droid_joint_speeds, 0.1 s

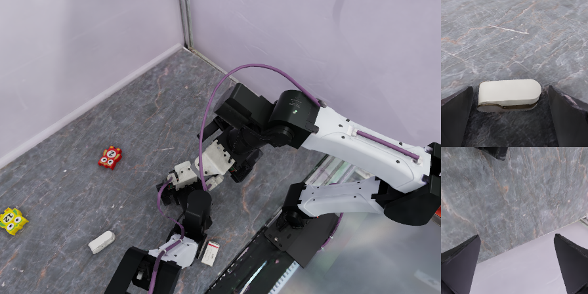R joints 19 57 64 -67 -1 -74, 227 -255 216, 47 19 -86, 87 2 48, 84. L joints -67 137 71 52 -46 -9, 325 -155 23, 93 -34 -17, -34 -94 -1, 84. Camera -1 8 805, 34 -36 -87, -72 -70 1

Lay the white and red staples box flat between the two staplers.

[0.00, 0.00, 0.00, 0.00, 0.00, 0.00, 0.01, -0.01, 0.01, 0.00, 0.01, -0.01, 0.00, 0.00]
